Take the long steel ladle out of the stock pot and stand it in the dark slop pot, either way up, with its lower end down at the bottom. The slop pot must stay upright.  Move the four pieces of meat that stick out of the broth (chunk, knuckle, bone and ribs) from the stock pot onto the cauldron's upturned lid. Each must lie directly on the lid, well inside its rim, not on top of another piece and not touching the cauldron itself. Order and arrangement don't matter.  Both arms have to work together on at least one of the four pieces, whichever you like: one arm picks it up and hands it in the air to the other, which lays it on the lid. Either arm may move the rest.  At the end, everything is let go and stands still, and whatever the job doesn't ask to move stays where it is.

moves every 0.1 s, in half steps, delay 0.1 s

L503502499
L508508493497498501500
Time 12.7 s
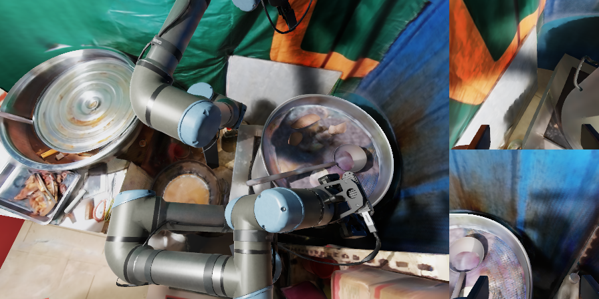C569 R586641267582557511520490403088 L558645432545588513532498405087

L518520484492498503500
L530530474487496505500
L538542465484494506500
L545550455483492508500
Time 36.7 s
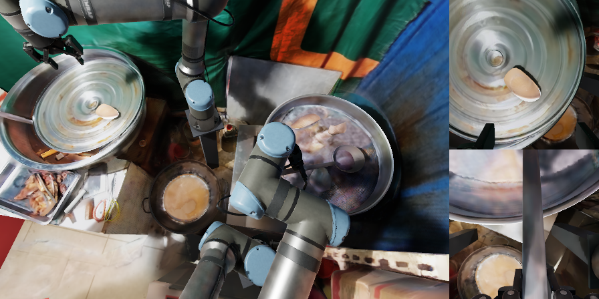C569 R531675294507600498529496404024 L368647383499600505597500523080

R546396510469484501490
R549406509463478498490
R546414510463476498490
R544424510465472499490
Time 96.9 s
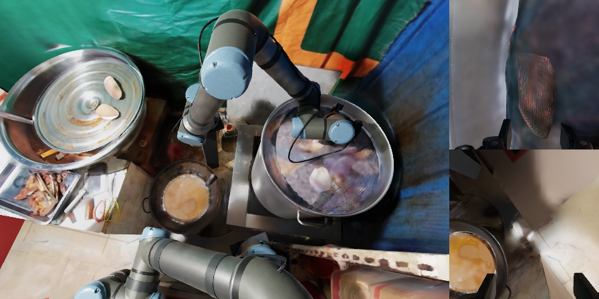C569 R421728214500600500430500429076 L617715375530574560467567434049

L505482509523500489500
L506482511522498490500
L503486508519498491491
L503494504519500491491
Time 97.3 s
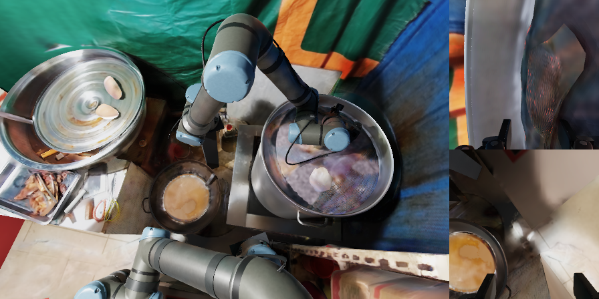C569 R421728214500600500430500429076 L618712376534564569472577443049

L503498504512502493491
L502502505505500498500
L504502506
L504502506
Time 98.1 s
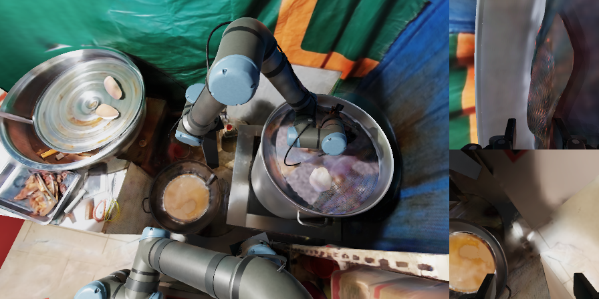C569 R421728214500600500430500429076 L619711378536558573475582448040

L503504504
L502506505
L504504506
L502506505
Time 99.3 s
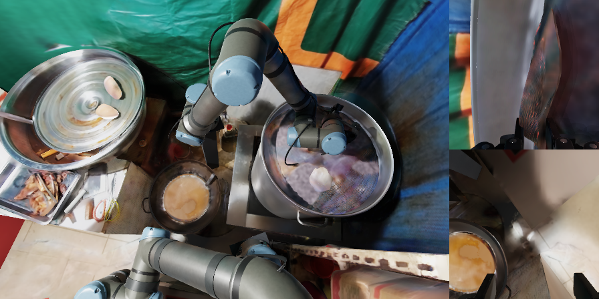C569 R421728214500600500430500429076 L619712379536558573474582448024

L501498503500500500476
L501498503501500498476
hold
hold
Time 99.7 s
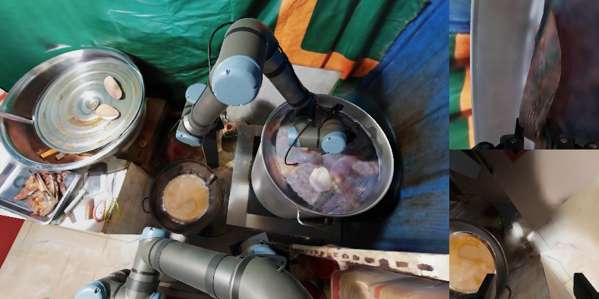C569 R421728214500600500430500429076 L619712379536558573474582448023

hold
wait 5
L494468493
L491438482
L477404469500504500490
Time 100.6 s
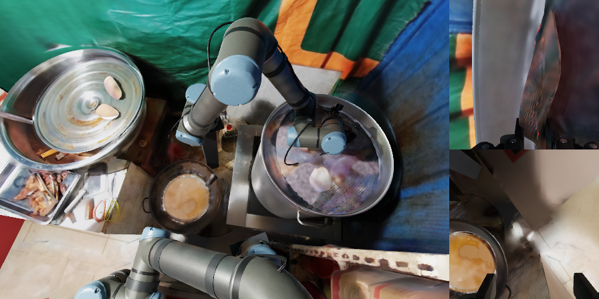C569 R421728214500600500430500429076 L619709378536558573474582448023

L466398460500508500490
L444400454500516500490
L430410452500520500490
L416420452499528502490
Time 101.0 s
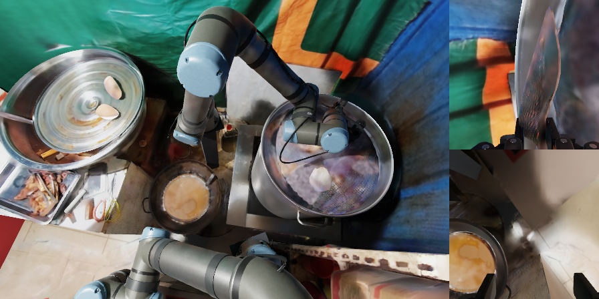C569 R421728214500600500430500429076 L611691371541557571471582450023

L412426452499530502490
L410430451500530500490
L410428451500530500490
L410428451500530500490
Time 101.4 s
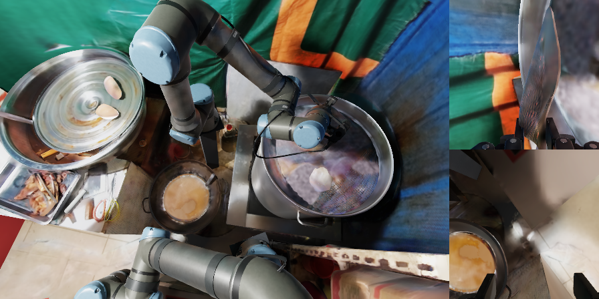C569 R421728214500600500430500429076 L595678363553558562462582456023

L410430451501530503490
L410432451502530501490
L410430451502530501490
L410430451500530500490
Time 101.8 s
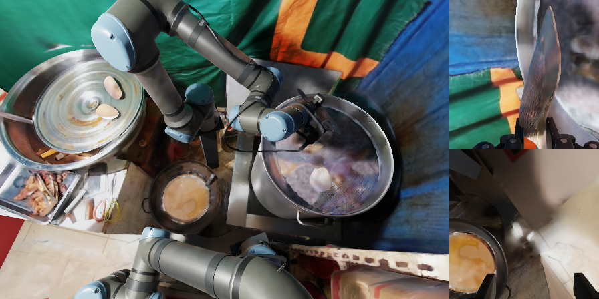C569 R421728214500600500430500429076 L579664354564558551454582465023

L410430451499530502490
L408430451500530500490
L408428451502530501490
L408428451502530501490
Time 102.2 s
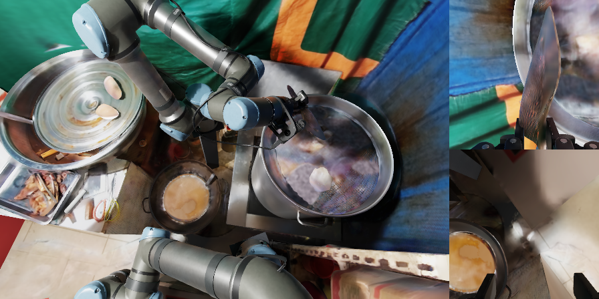C569 R421728214500600500430500429076 L562652345572558538448581474023

L410426451502530501490
L410428451500530500490
L410428451500530500490
L409428453500530500490
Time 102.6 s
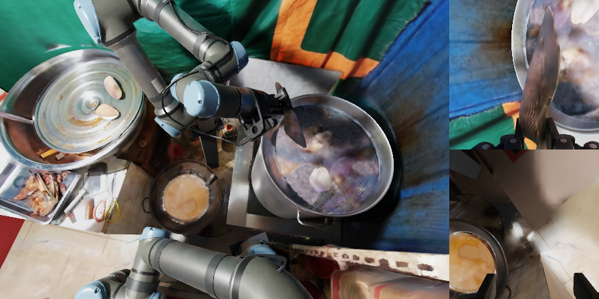C569 R421728214500600500430500429076 L545639336578558524444581485023

L408426451500530500490
L408428451500530500490
L408428451502530501490
L409428453503530499490
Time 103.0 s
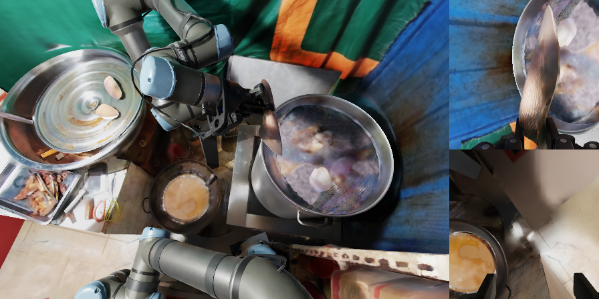C569 R421728214500600500430500429076 L528626327581558509442581497023

L409428453503530499490
L410428451500530500490
L408428451500528500490
L408428451500528500490
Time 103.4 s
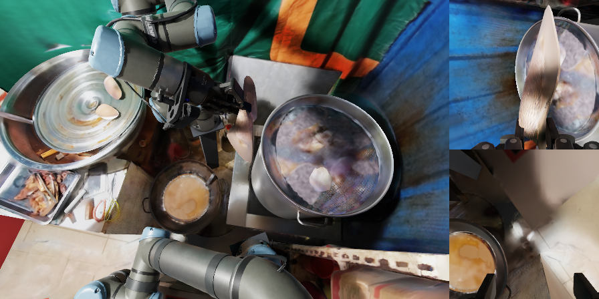C569 R421728214500600500430500429076 L511612319581558494442581509023

L408430451503530499490
L408430451503530499490
L408430451503530499490
L442454468500518500490
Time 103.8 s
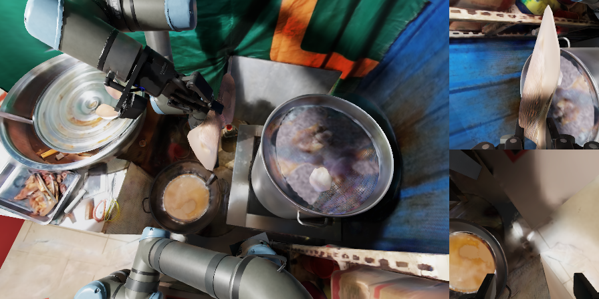C569 R421728214500600500430500429076 L494599310579558479445581520023

L475480486500508500490
hold
hold
hold
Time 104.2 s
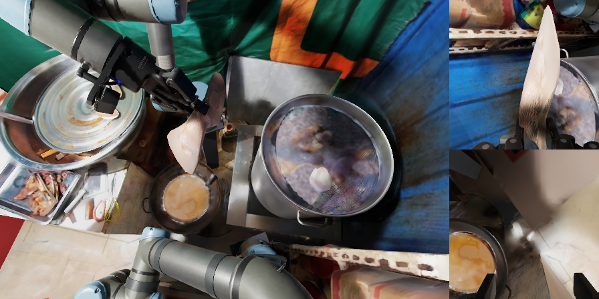C569 R421728214500600500430500429076 L489595307577558475446581523023

L494504493500502500490
L477512474500508500490
L453526445500516500490
L421542419500526500490
L387558401502532501490
L353574394502540501490
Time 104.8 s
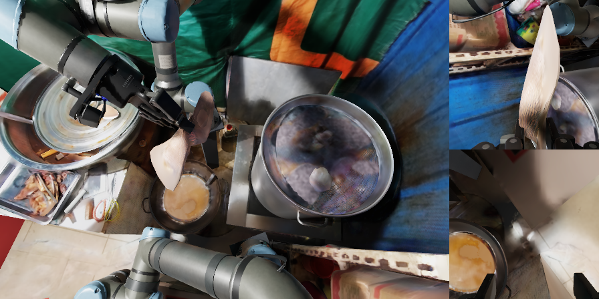C569 R421728214500600500430500429076 L479600296574558466449581529023

L317590395502546501490
L285606408500552500490
L252620431500556500490
L230634464501560498490
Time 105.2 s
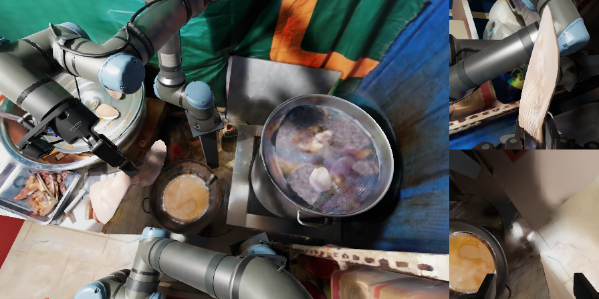C569 R421728214500600500430500429076 L445617278561558446460581543023

L213646505503562499490
L314596515503540499490
L314600544500540500490
L292618577500548500490
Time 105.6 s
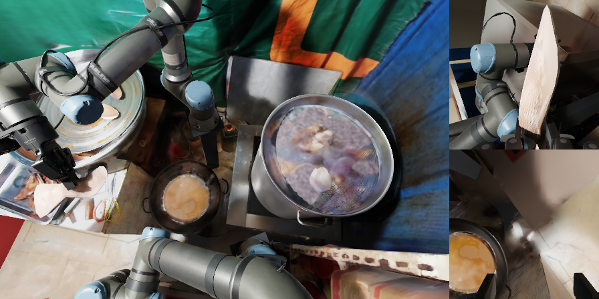C569 R421728214500600500430500429076 L401639278540559430477581554023

L318606574500542500490
L334604595501540498490
L326616631500546500490
L348606619501540498490
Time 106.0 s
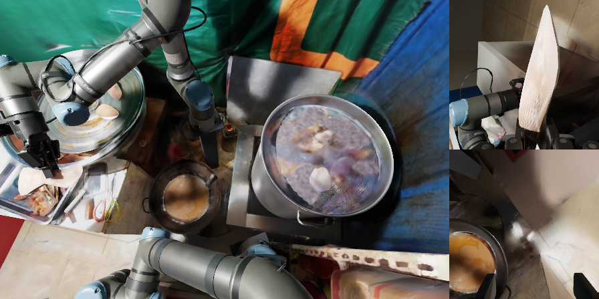C569 R421728214500600500430500429076 L368658293520558421492581558023

L373600631500538500490
L376608656498542499490
L352644722501556498490
L390630711501550498490
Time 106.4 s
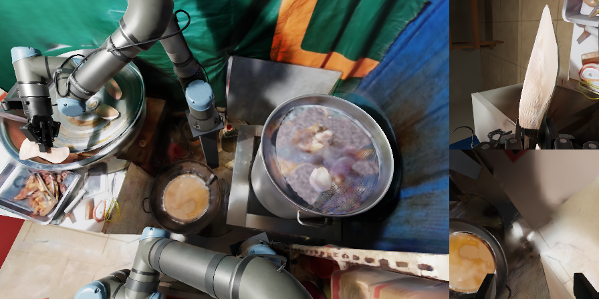C569 R421728214500600500430500429076 L341680321497558419509581558023

L421614697500544500490
L447596674500540500490
L468576644500532500490
L483556607501524498490
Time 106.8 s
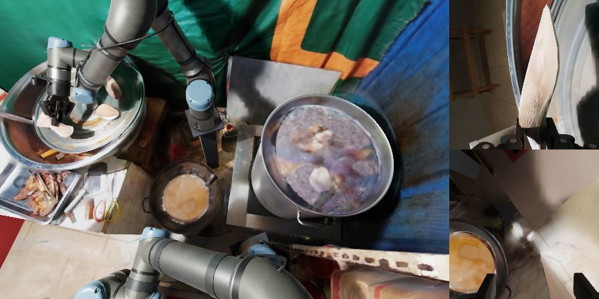C569 R421728214500600500430500429076 L327700356475558423525581553023

L492536565498514499490
L495516529500506500490
L499506506
hold
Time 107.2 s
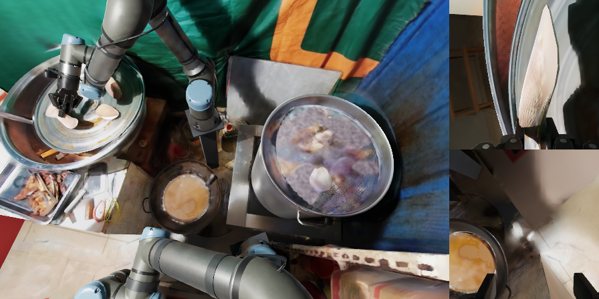C569 R421728214500600500430500429076 L325706368468558425530581550023

hold
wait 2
L500510500
L500524500
L500534500
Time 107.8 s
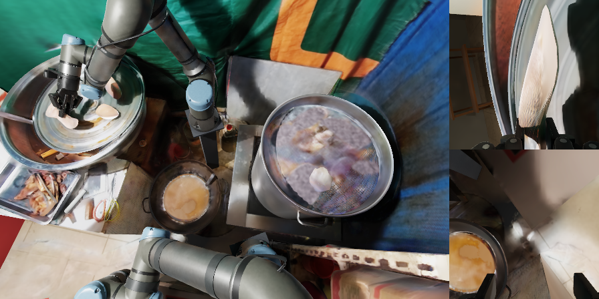C569 R421728214500600500430500429076 L325707368468558425529581551023

L500524500
L505518509502500496525
L509518518504500495525
L511520523506500496525
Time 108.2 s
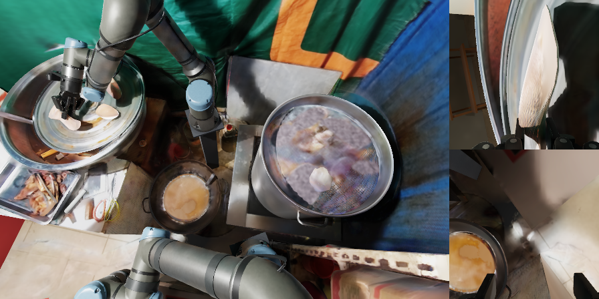C569 R421728214500600500430500429076 L325711368469559426530581551027

L511508525513500495525
L511498527519498491514
L511492525519498491508
L511496523520498490500
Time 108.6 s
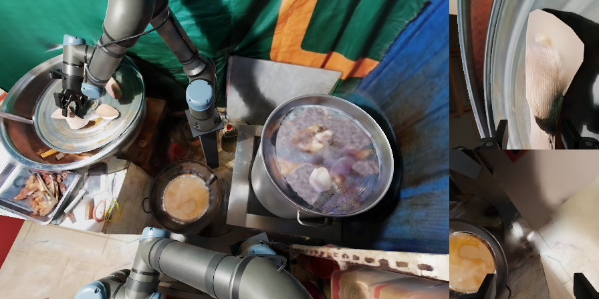C569 R421728214500600500430500429076 L327712373472567431533574558056

L511502525526498488500
L512498526525498489500
L511492525519498491500
L509462524511500494500
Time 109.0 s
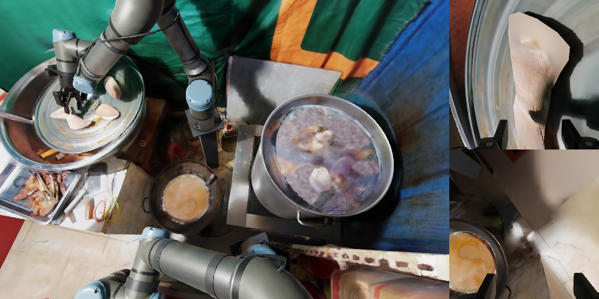C569 R421728214500600500430500429076 L330712377477578441537563569056

L506434525511500494500
L509414513507498499493
L514414502504494500493
L545418479506480505493
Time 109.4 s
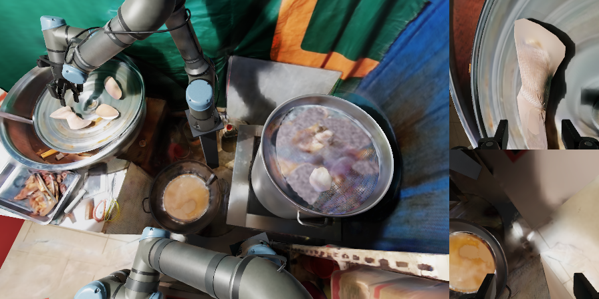C569 R421728214500600500430500429076 L331700381480582446538557573052

L573420466510468507500
L597424457513460510500
L599426458514460509500
L600428456515460511500
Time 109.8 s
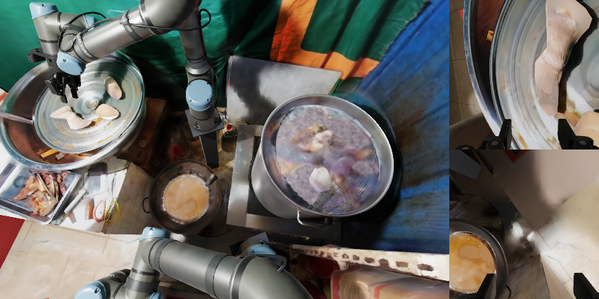C569 R421728214500600500430500429076 L345685375486584448520554582049

L598428455515460511500
L597428457512460512500
L599428458513460510500
L597426457512460512500
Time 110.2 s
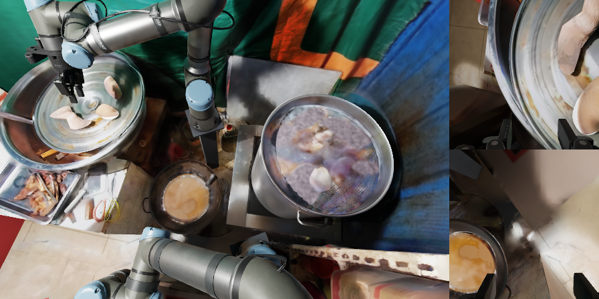C569 R421728214500600500430500429076 L363672367493588452494547588049

L597426457512460512500
L597428457509458513500
L597426457509458513500
L597426457508458515500
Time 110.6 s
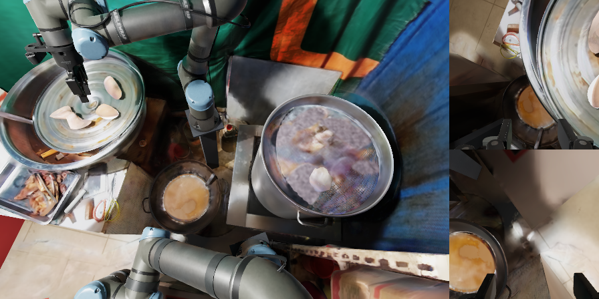C569 R421728214500600500430500429076 L381658359498590457468540586049

L597426457508460515500
L597428457508460515500
L597428457507460514500
L597426457507458514500
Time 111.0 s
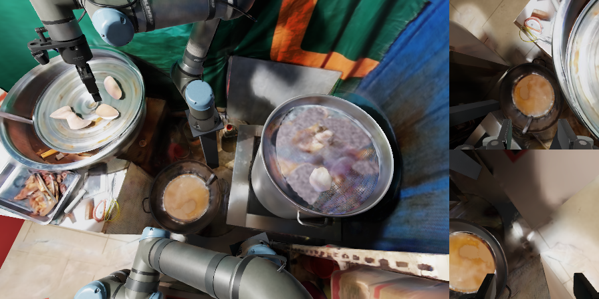C569 R421728214500600500430500429076 L399645350499592462443531576049

L597426457507458514500
L595426456506458516500
L595428456506460516500
L597428457506460516500
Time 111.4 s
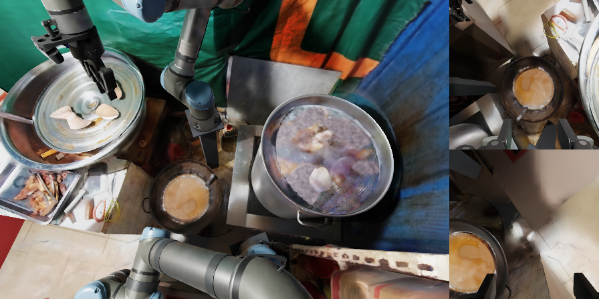C569 R421728214500600500430500429076 L417631342500594465422522559049

L597426457504460515500
L597426457504458515500
L595426456503458517500
L597428457503458517500
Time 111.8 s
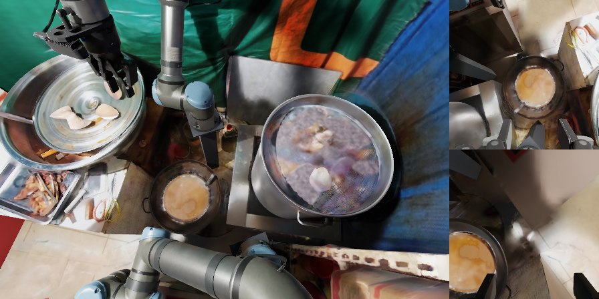C569 R421728214500600500430500429076 L435618334499595468408512537049

L597428457501460516500
L562454471500474509500
L525482485500490504500
hold
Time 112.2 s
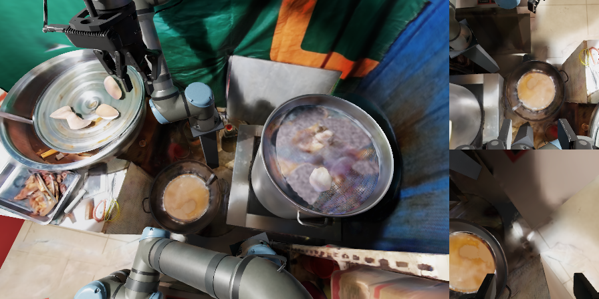C569 R421728214500600500430500429076 L449606328498595468401504516049

hold
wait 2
L503502493502498501500
L513508473501492503500
L531518439499480506500
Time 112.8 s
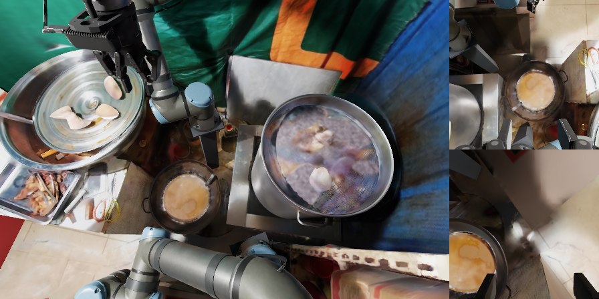C569 R421728214500600500430500429076 L449607327498595468401503516049

L550530406495470511500
L573542382495460515500
L596556364493454519500
L625570355493446521500
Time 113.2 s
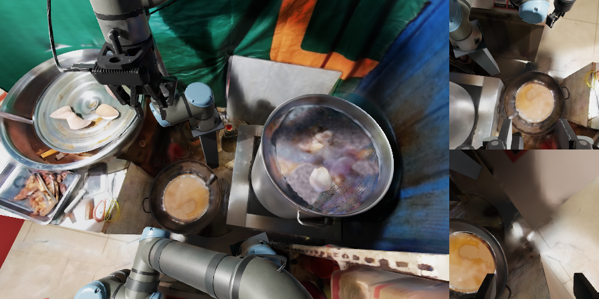C569 R421728214500600500430500429076 L460613310498594466400496496049

L651584356492440523500
L677598366489434524500
L698612383488430525500
L718624405486426526500
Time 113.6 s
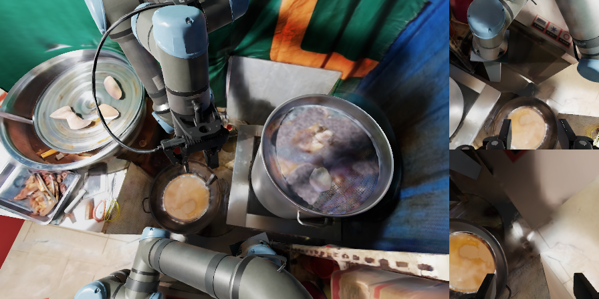C569 R421728214500600500430500429076 L488629284499591459411481459049

L729632435485426528500
L734640466483424527500
L730644499483426527500
L721646528481426526500
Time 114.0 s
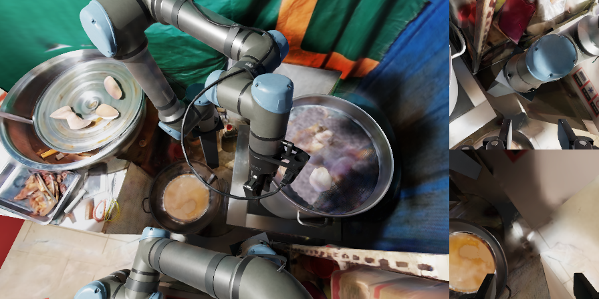C569 R421728214500600500430500429076 L530653273505587451444462426049

L706642556479428526500
L684636575477430525500
L659626590478436523500
L636616596479440521500
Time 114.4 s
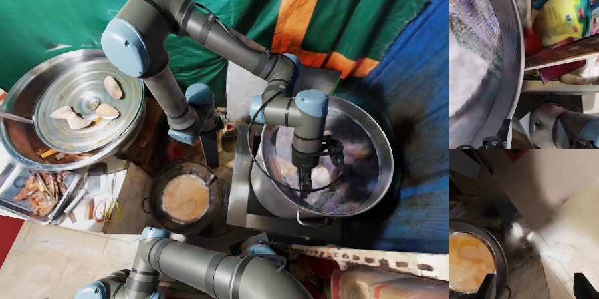C569 R421728214500600500430500429076 L567679283516581444488445417049

L611604598481446518500
L588590594482452516500
L567574584483460512500
L548558571486468511500
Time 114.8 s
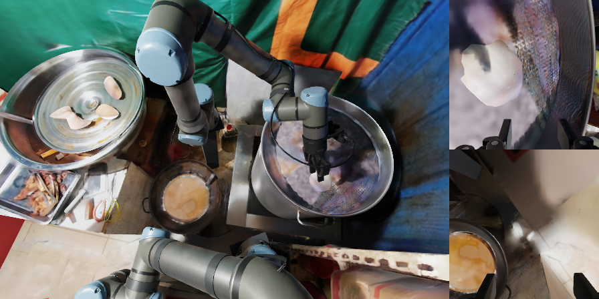C569 R421728214500600500430500429076 L586697301526577441522436426049

L531542552489476508500
L518524533494486504500
L509510513497494501500
L503502504
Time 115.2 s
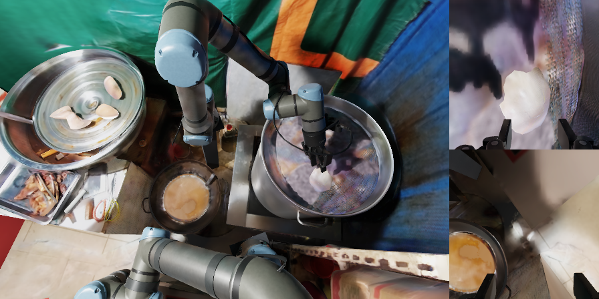C569 R421728214500600500430500429076 L592704310531574441535433434049

hold
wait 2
L502512496500496500500
L504524495500490500500
L503534493500488500500
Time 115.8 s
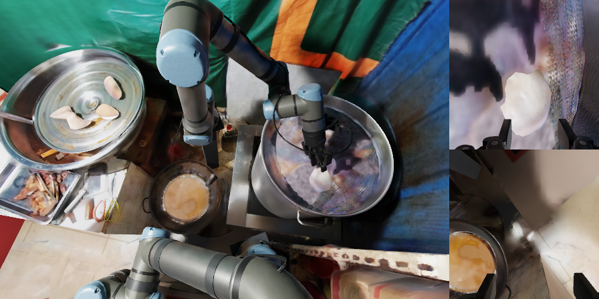C569 R421728214500600500430500429076 L592706310532574441536433435049

L503534493500488500500
L503522495500492500500
L502524496
L501526498
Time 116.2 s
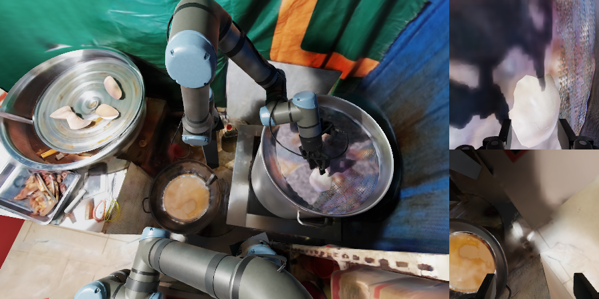C569 R421728214500600500430500429076 L593711309536574443540433438049

L501528498
L507514490
L510504483
L515500476
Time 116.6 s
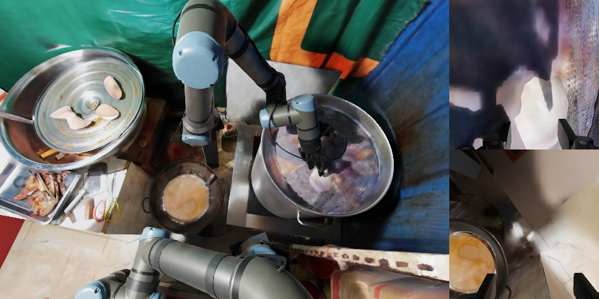C569 R421728214500600500430500429076 L594714307536574443540433438049

L515500476
L516484475
L515466476
L516446475
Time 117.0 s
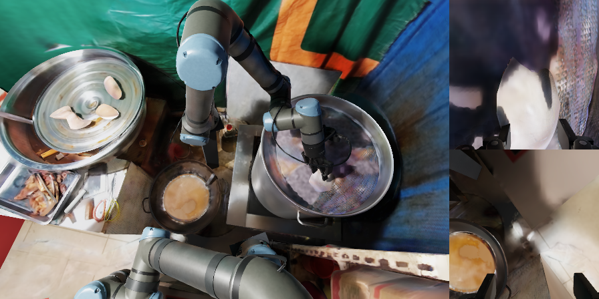C569 R421728214500600500430500429076 L596713303536574444540433438049

L519440474
L518456471
L516478475
L513494477
